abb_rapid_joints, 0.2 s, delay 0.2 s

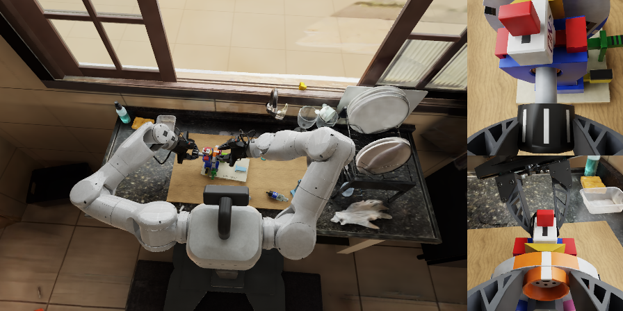R joints 36 -69 -66 -109 104 -25 19, 389 59 153, 11 86 -50, 99 -13 0, 34. L joints 35 -21 -32 -109 -18 21 -66, 403 174 113, 15 -50 -85, -97 10 -23, 40. Camera -178 -25 1209, 47 2 -88, 6 -100 1
T_ROB_R: MoveAbsJ [36.0,-68.8,-66.4,-109.2,103.5,-25.1,19.3], vmax, fine, tool0;
T_ROB_R: g_MoveTo 34.4;
T_ROB_L: MoveAbsJ [34.9,-20.5,-31.9,-108.9,-17.9,20.6,-65.7], vmax, fine, tool0;
T_ROB_L: g_MoveTo 40.0;

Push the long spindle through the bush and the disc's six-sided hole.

T_ROB_R: MoveAbsJ [36.0,-69.1,-66.2,-109.2,103.6,-25.0,19.0], vmax, fine, tool0;
T_ROB_R: g_MoveTo 0.0;
T_ROB_L: MoveAbsJ [35.1,-22.8,-31.5,-110.2,-18.2,21.8,-64.2], vmax, fine, tool0;
T_ROB_L: g_MoveTo 0.0;
